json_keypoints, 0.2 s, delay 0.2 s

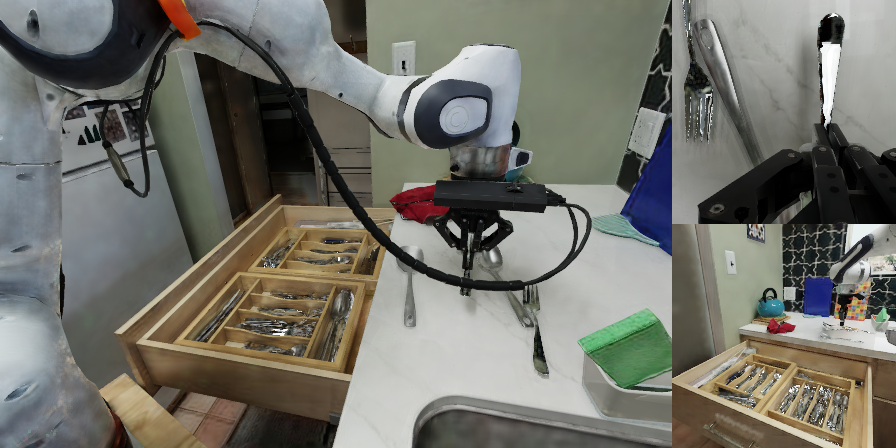R 549 -332 62, 0 0 -100, -25 97 0, 7. Camera 6 -451 398, 72 55 -43, 57 -82 -8
{"arm": {"points": [549.2, -331.7, 182.2, 552.2, -344.9, 62.2, 545.7, -319.0, 62.2]}}

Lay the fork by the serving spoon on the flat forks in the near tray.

{"arm": {"points": [520.3, -203.8, 203.2, 519.5, -215.1, 83.3, 522.7, -195.4, 83.1]}}
